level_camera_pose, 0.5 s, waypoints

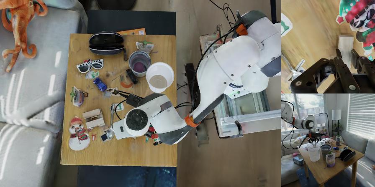R -10 1214 91, -1 100 -1, 89 0 -46, 24. Camera 1235, 0 98 20, 100 0 0
R498803273499600499589500454024

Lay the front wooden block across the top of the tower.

R491789275500600500595500469000
